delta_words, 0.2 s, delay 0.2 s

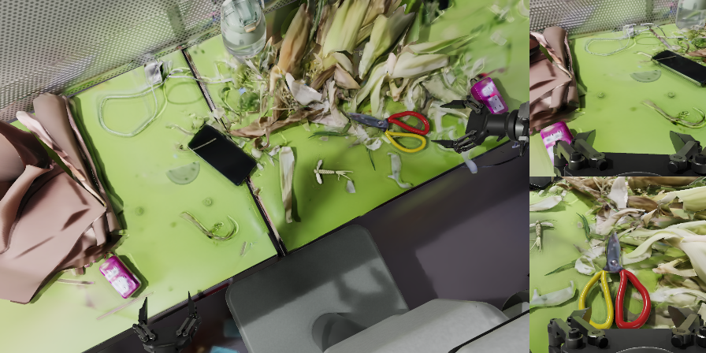R 415 1163 375, -68 69 24, 29 -5 95, 89. L -207 1096 -29, -13 57 81, 99 2 14, 89. Camera 1230, 0 98 21, 100 0 0

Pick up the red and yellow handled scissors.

R left 23 down 31 near 8 tipnear 3 ccw 2
